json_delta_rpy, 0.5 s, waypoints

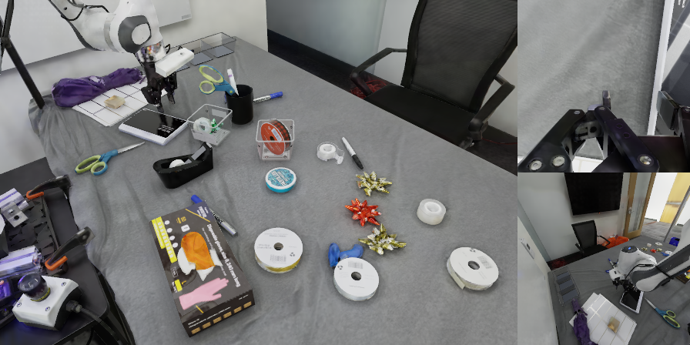R 563 287 33, 1 0 -100, -91 -42 -1, 53. Camera 265 -721 615, 40 62 -67, 81 -58 -6

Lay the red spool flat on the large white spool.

{"arm": {"position": {"x": -24.4, "y": -76.5, "z": 66.1}, "rotation": {"roll": -0.3, "pitch": 0.9, "yaw": -3.1}, "grip": 0.59}}
